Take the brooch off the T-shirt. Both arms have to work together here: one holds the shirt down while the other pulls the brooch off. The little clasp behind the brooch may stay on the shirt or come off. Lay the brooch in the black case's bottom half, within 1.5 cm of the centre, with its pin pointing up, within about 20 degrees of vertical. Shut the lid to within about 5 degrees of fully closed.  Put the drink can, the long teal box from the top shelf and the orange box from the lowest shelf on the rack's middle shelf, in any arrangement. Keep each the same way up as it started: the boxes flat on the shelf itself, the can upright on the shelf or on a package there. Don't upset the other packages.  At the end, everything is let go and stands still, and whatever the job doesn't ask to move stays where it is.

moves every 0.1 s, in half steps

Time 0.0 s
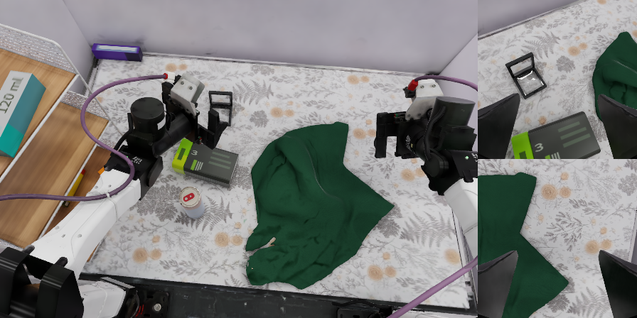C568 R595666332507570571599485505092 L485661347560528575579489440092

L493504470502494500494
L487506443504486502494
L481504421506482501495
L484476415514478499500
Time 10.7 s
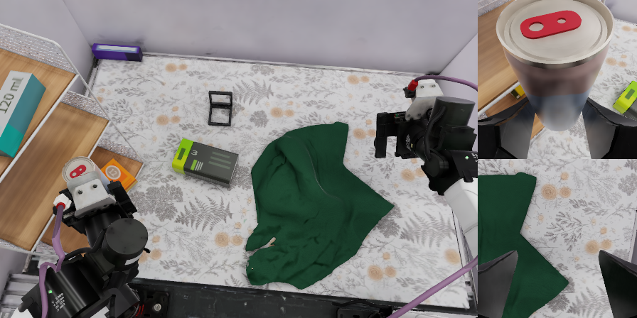C568 R595666332507570571599485505092 L431646296454517587589508546053

L489450507511498491490
L491450507511498489490
L493450509511498489490
L493450509513498489490
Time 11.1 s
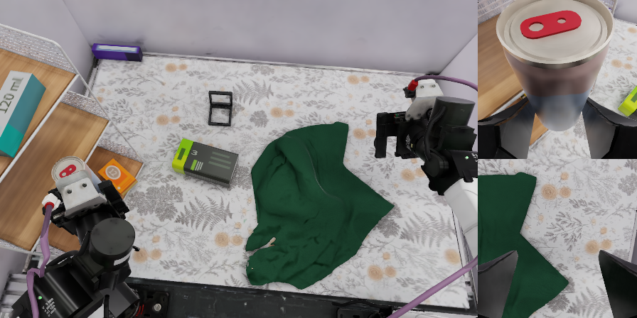C568 R595666332507570571599485505092 L428644295452517586587509548053

L491450509513498489490
L497454508515500489490
L503456510515502489490
L509456511515502489490
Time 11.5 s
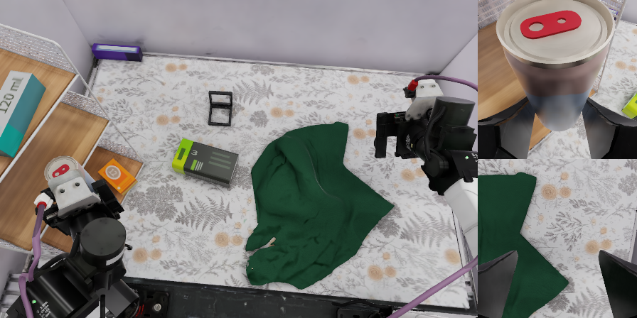C568 R595666332507570571599485505092 L426643295450517585587509549053

L509458511515502489490
L509460511515502489490
L509460511515502489490
L509462511513500489490
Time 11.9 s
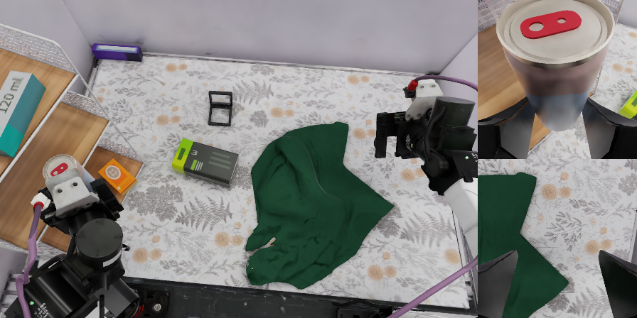C568 R595666332507570571599485505092 L426641295452515586587506548053

L507472509511500491490
L505486506505500493490
hold
L500504500
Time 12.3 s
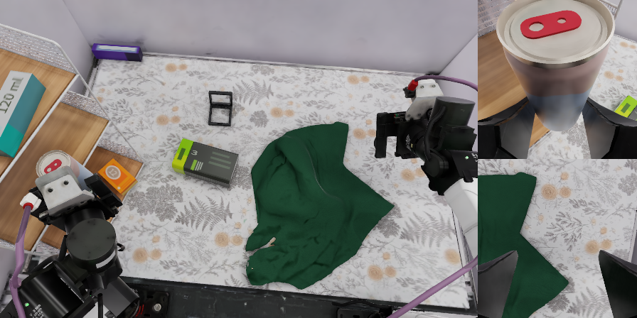C568 R595666332507570571599485505092 L427638296452514587588501548053

L500504500
L500504500
L500504500
hold
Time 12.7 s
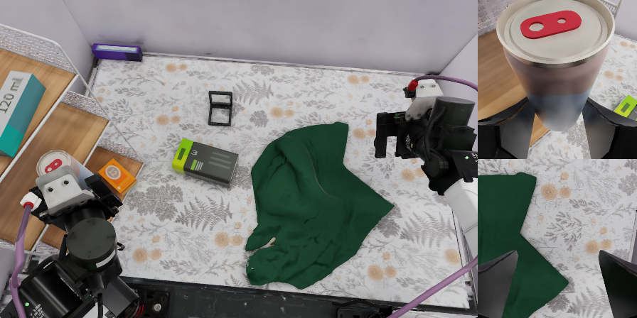C568 R595666332507570571599485505092 L427638296452514587588501548053

hold
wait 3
L475504488500484500490
L450504476500468500490
L429502468500456500490
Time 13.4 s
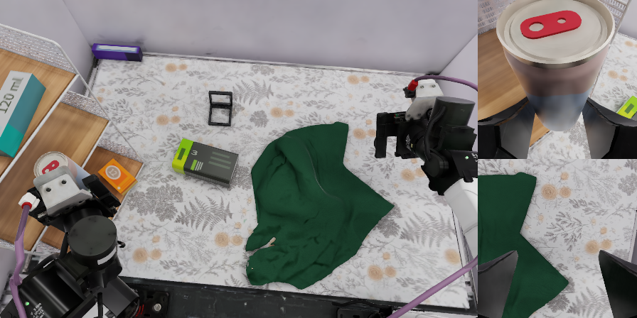C568 R595666332507570571599485505092 L424639295447515584585501553053

L416498463502448502490
L437496469502460502490
L443496473502460504490
L450496476502462504490
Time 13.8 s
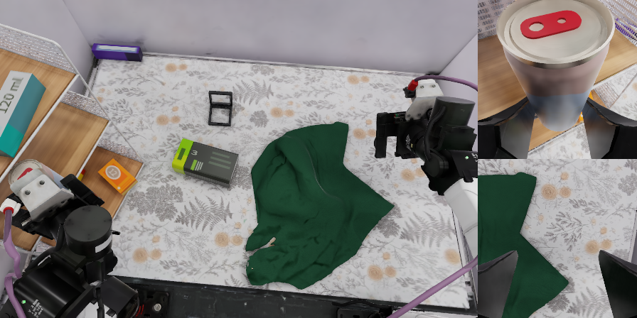C568 R595666332507570571599485505092 L415639292432516572573501569053

L452496480502464504490
L452496478502464504490
L460494479502468504490
L464492481502470504490
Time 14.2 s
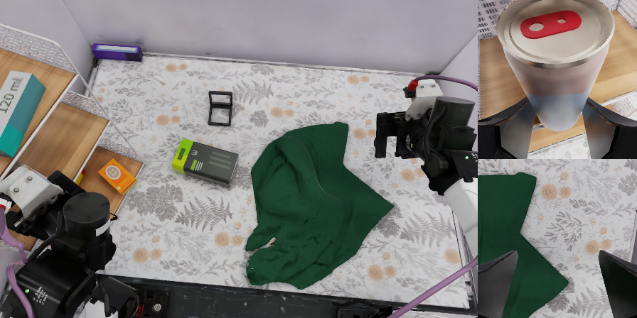C568 R595666332507570571599485505092 L410640291423516562563501578053

L466492481503472506490
L470492481503476506490
L474498480503480506490
L480502482503484506490
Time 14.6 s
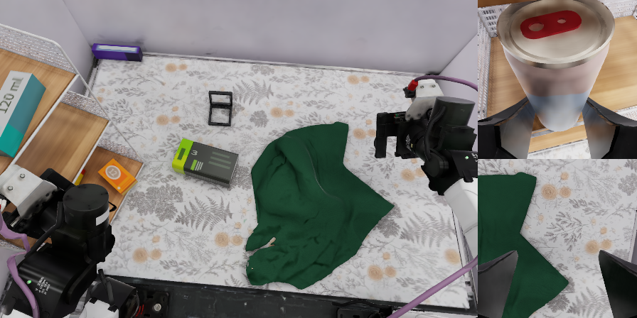C568 R595666332507570571599485505092 L407640290418516555555500583053

L485506485501486506490
L487506485499488506490
L487506485499490508490
L487506485497490508490
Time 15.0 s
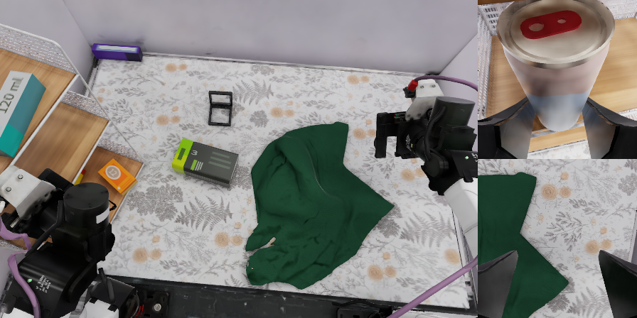C568 R595666332507570571599485505092 L406640290417516553554498584053

L489504485497490508490
L489506487497490508490
L489504485497492508490
L491504489497492508490
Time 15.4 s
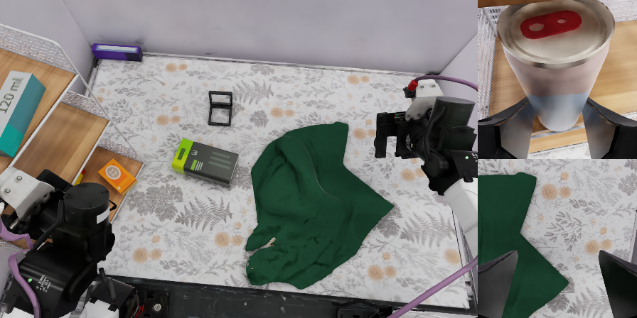C568 R595666332507570571599485505092 L406640289416515552552499585053

L493506491497496506490
L496506496496498504490
L498504496
hold
